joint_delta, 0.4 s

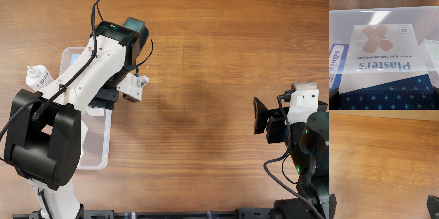R joints 9 31 27 -25 2 1, 253 -223 203, 87 8 -49, 9 -100 0, 94. L joints -23 110 82 -73 -26 69, 319 197 110, 1 45 -89, -100 7 2, 79. Camera 6 38 904, 31 -2 -95, -2 -100 1

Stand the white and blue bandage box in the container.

R500500500500500500501 L510510490521515503496
